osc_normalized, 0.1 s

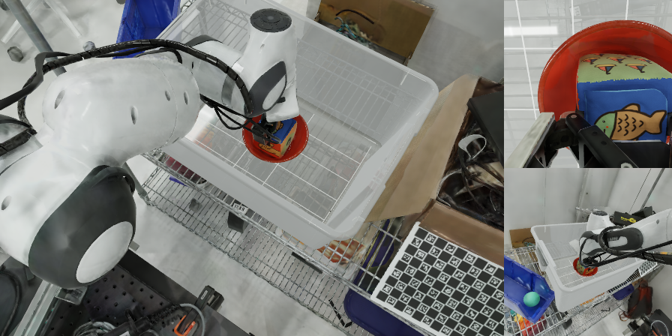R 748 -21 64, 0 -9 -100, 100 4 0, 68. Camera 327 -255 903, 34 24 -91, 58 -81 0

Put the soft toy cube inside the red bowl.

[0.000, -0.002, -0.005, 0.000, 0.000, 0.000, 0.36]
